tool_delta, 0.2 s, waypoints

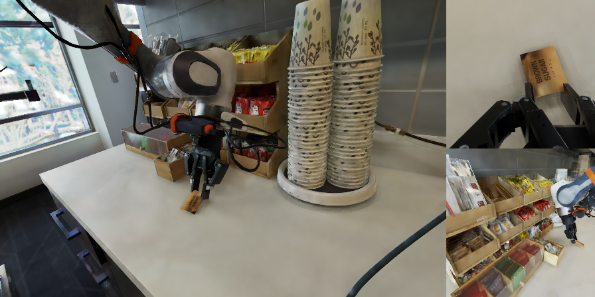R -96 304 469, -28 91 -31, -75 0 66, 37. Camera 329, -5 38 92, 99 12 0

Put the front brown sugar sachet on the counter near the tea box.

R500500500500500500471
